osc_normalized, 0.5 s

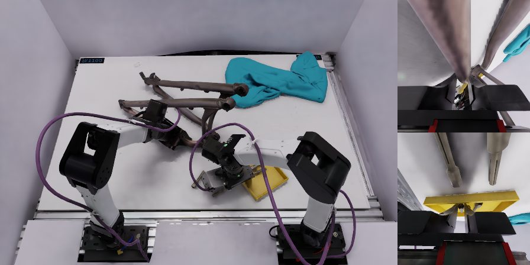R 198 -125 22, 6 -17 -98, 92 38 -1, 17. L 336 89 28, 34 -44 -83, 66 -52 55, 28. Camera -176 24 953, 51 1 -86, 0 -100 -2

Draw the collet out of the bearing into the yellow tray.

[0.001, -0.001, 0.041, -0.003, 0.004, -0.001, 0.25, 0.000, 0.000, 0.000, 0.000, 0.000, 0.000, 1.00]
